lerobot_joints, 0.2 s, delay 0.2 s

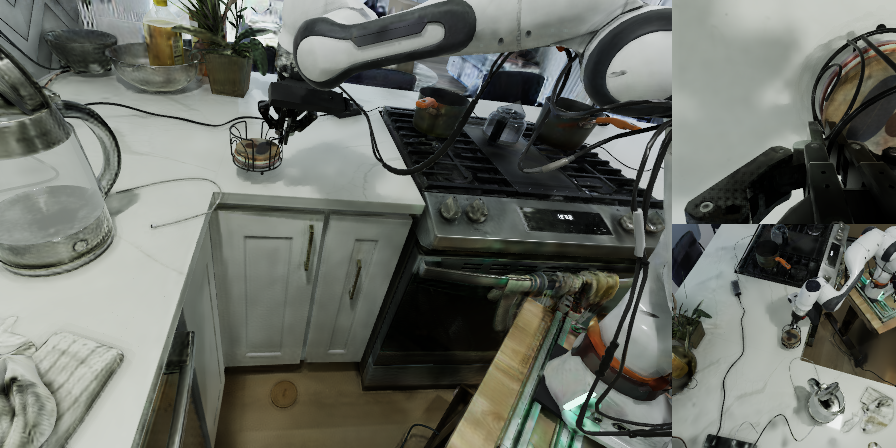R joints 9 31 3 -79 -10 124 49, 763 127 100, 25 -6 -97, 54 84 8, 5. Camera 211 625 451, 46 -64 -62, -73 -66 14
{"j1.pos": 9.1, "j2.pos": 30.6, "j3.pos": 2.7, "j4.pos": -79.2, "j5.pos": -9.6, "j6.pos": 124.2, "j7.pos": 49.4, "grip.pos": 6}

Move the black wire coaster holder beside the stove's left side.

{"j1.pos": 5.3, "j2.pos": 19.0, "j3.pos": 1.3, "j4.pos": -96.7, "j5.pos": -9.1, "j6.pos": 130.4, "j7.pos": 48.5, "grip.pos": 0}
